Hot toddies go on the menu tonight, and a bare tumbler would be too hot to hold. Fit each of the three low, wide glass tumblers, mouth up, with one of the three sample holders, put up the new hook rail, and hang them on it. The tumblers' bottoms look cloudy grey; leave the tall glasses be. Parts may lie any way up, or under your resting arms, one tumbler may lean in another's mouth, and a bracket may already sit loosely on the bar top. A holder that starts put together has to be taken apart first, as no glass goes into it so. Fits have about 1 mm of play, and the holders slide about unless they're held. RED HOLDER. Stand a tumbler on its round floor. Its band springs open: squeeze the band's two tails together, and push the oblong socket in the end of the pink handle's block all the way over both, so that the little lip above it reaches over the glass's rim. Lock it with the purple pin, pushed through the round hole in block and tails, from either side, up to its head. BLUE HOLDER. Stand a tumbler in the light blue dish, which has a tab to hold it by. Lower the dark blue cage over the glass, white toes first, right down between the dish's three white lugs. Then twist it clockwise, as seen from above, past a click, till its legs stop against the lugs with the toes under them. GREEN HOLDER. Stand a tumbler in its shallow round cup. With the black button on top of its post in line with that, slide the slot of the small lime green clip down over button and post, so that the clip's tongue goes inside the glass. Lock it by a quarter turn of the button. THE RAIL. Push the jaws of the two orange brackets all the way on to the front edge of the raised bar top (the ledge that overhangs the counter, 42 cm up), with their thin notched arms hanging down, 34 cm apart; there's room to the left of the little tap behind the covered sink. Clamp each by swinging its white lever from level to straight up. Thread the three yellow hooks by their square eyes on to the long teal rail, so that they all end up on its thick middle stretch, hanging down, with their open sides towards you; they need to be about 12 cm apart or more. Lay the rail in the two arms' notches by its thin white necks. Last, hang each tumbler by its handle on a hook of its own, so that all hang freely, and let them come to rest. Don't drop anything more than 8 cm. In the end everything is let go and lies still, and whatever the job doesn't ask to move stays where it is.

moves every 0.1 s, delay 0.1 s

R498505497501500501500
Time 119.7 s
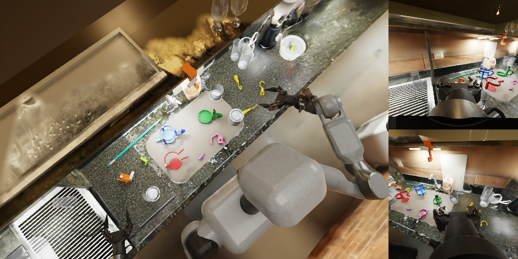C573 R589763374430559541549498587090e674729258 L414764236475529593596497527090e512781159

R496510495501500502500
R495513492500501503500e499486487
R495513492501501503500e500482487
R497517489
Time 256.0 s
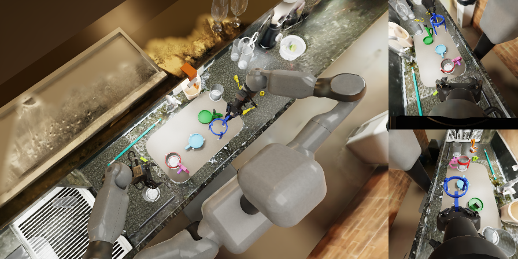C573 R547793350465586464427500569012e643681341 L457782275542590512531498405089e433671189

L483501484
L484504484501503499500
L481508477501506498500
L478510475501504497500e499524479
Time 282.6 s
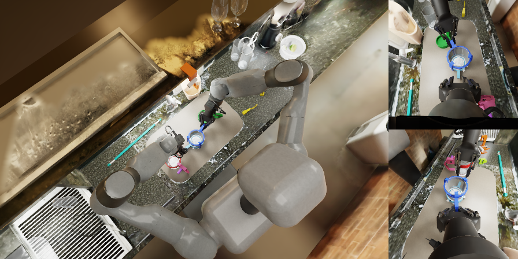C573 R514811342474586456414500551012e598681359 L491809318526594522561502421036e438674251

R502502501 L504508501
R501502501 L502506503
R501502501 L501505503
R502502501 L502505502
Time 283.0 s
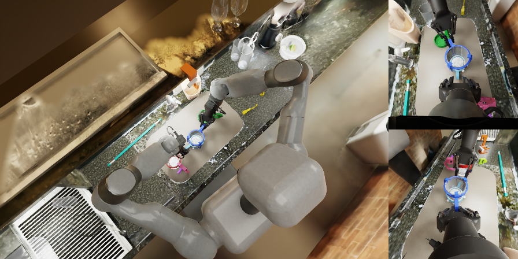C573 R514811342474586456414500551012e598682359 L492812318526594522561501421036e438676253

L502505502
L502505502
L501505503
L502505502
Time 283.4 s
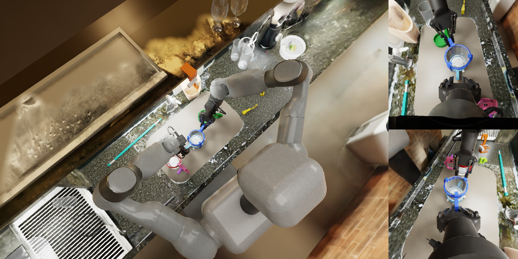C573 R514811342475587457414500551012e598682359 L492814319526594522561501421036e438678255

L502505502
L502505502
L502505503
L502505503
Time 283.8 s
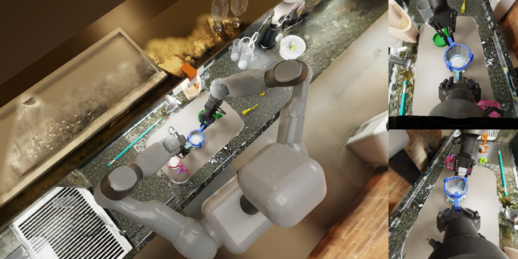C573 R514811342475587457414500551012e598682359 L493816319526594522561501421036e438679256

L502505502
L501503502
hold
hold
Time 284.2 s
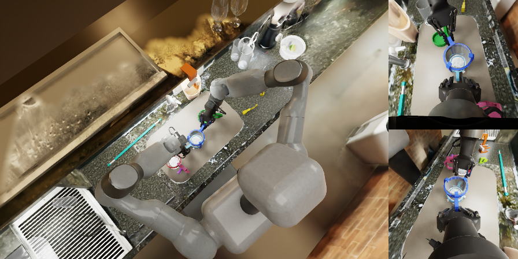C573 R514812342475587457414500551012e598682359 L493817320526594522561501421036e438680257

hold
hold
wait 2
L500500500500500500464
L500500500500500500464
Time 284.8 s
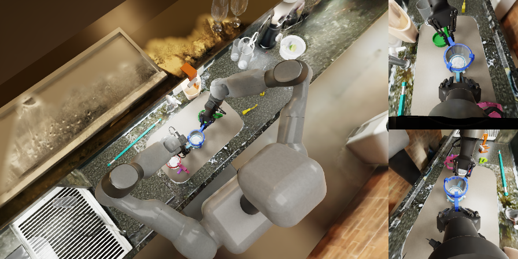C573 R514812342475587457414500551012e598682359 L493817320526594522561501421024e438680257

L500500500500500500476
L499500500500500500487
L499500500500500500487
L499500500500500500487
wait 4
R503500497500509500490
R506501495500516500490
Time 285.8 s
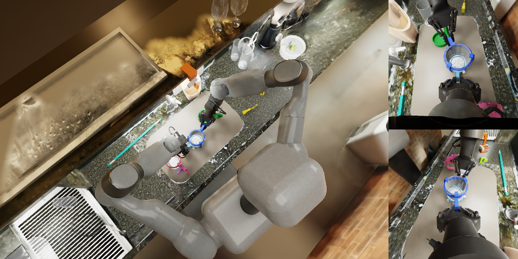C573 R515812342473587458416501555012e600681359 L493817320526594522561501421014e438680257

R506501496500512500490
R506500495500511500490
R506500494500513500490
R506500494500512500490
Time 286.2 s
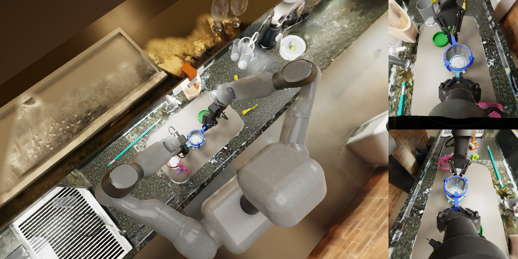C573 R517812340466587464428500570012e607681358 L493817320526594522561501421014e438680257

R506500494500511500490
R506500494500511500490
R505500494499510500490
R505500495499509500490
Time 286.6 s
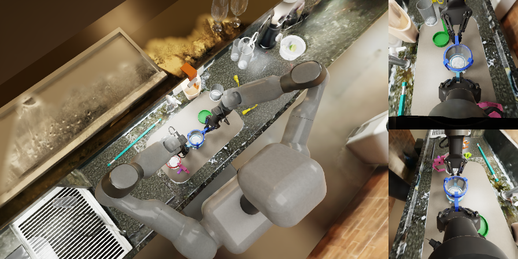C573 R518812338461587470440500580012e615682356 L493817320526594522561501421014e438680257

R504500495500508500490
R504500495500508500490
R504500495500508500490
R504500495499508500490
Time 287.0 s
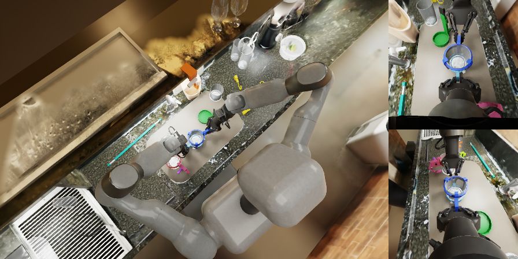C573 R519812337457587475449500586012e620683355 L493817320526594522561501421014e438680257

R503500495499508500490
R503500495500508500490
R503500494500508500490
R502500494500508500490
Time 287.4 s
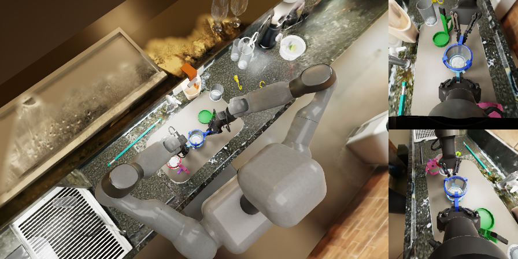C573 R520812335454587480459500591012e624685354 L493817320526594522561501421014e438680257

R502500494500508500490
R502500495499508500490
R502500496499504500490
R501500497
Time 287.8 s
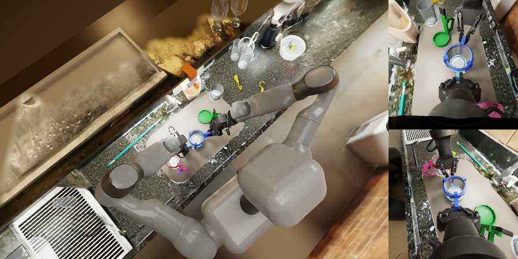C573 R521812334453587484468500595013e627687353 L493817320526594522561502421014e438680257

R501501497
R500501498
R500500497
R500500497
R500500498
R501500498
R500501498
R500501498
R500500498
R501500498
R500500498
R500500498500500500540 L501500499500500500540
R500500498500500500540 L501500499500500500540
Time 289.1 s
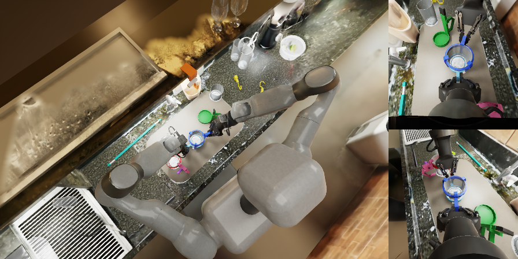C573 R521812334453587484468500595019e627687353 L493817320526594522561501421020e438680257

R500500499500500500540 L500500501500500500540
R500500502500500500540 L499499503500500500530
R500500502500500500537 L499499503500500501517
R499500503501500500525 L499499502501500501508
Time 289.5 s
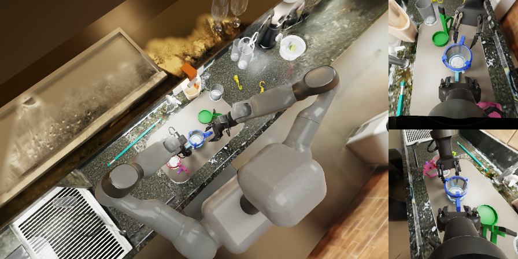C573 R521812333453587483468501595079e627687353 L493817319526594521561501421068e438680257

R499500502501500500510 L500499502
hold
hold
hold
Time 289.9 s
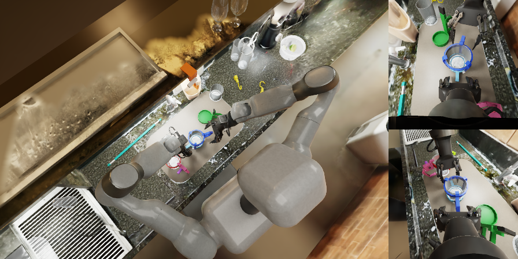C573 R521812333453587484468500595089e628687353 L493817320526594522561501421069e438679257

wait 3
R503495501 L498495499
R506489502 L497490498
R506486502 L496488497
R506486503 L497488496
R506486502 L497488496
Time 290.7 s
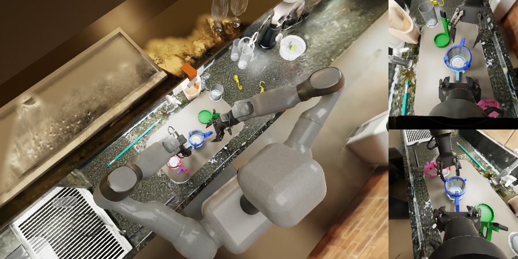C573 R524808334454587484468500595089e631685350 L492812319526594522561502421069e438677254

R505488502e509490491 L497490496
R504489501e505488492 L499489495
R505489501 L501488493499499500500
R505489501 L503487493
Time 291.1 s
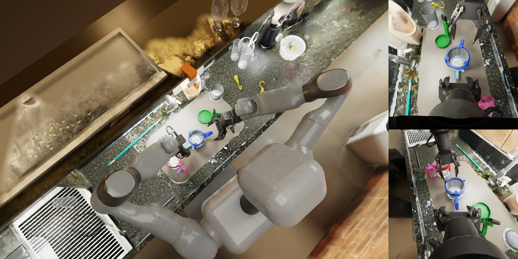C573 R526803335453587484468500595089e635683347 L491808318526594522562502421069e438673251

R505489502 L503487493
R505489501e505488491 L503487493499499500500
R504489501e503486491 L503487493e508484496
R506490501 L503487493499499500500e510482497
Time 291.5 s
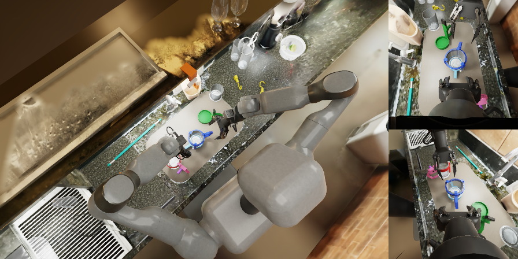C573 R528799336453587484468500595089e638681344 L493802315526594522563501422069e439669248

R504491501 L502490493
R503492502500499500500 L502491493499499501500
R502493503501497500500 L503490491
R502493506502497499500e495486496 L504488492499499500500
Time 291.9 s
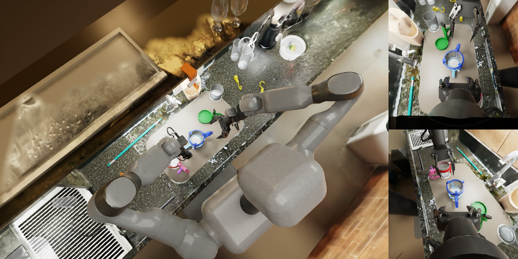C573 R529796336454587483466500594089e639677342 L494798313524595522563501423069e442663246

R502492507503497499500e494485496 L504488492499498500500e511483495
R503492507503497499500 L504487492e513481496
R502492506502497499500 L502488492499499501500
R502492506502497499500 L503489492
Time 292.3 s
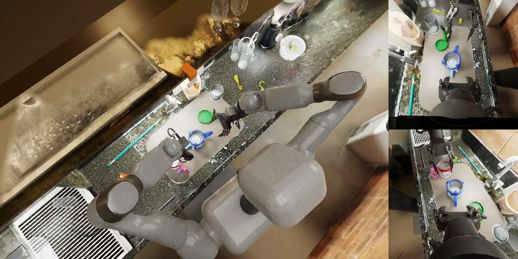C573 R531794338456588484462498592089e638673340 L495793310524595521565501424069e445658243

R502491507503496499500 L504488491499499501500
R500494505502497500500 L502492494e510488497
R500495505502498500500 L497494495499499501500e510487496
R501495505502497499500 L493494492499498501500
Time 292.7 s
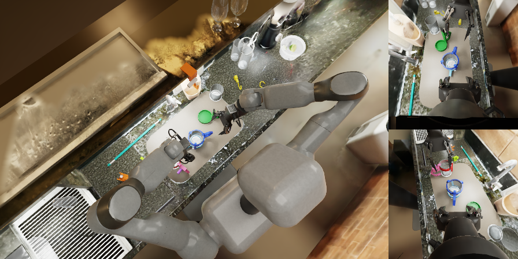C573 R531791340458589485458495591089e637671339 L495789308523595521566501425069e447653239

R500494506502495499500 L492492490499498501500
R499494507503495499500 L492491489498498500500
R500494507503496499500 L492491490499497500500e510486489
R500494506503495499500 L491491491499497501500e513484490
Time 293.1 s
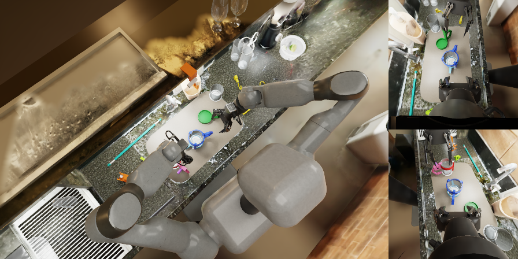C573 R532789342461591485452493588089e636668339 L492785304522595521569500428069e449650235

R500493507503495499500 L491492490
R500494506502497499500 L493494492499498501500
R500495506502497499500 L491497493
R500496507503496499500 L488499494499499500500e507493495
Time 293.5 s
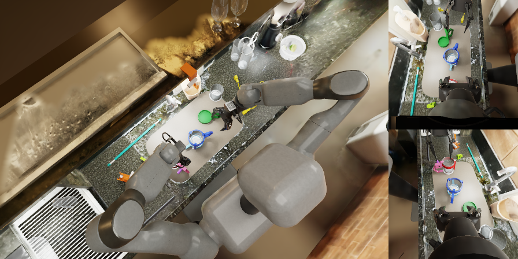C573 R532787344463592486447492584089e634666338 L489783301520596521570501429069e452646231

R499496507503496499500e499499500 L486500495499498500500e507493497
R500496506503496499500e499500500 L483500496
R500496506502496500500 L484499496499498501500
R500496506502495499500 L485499496
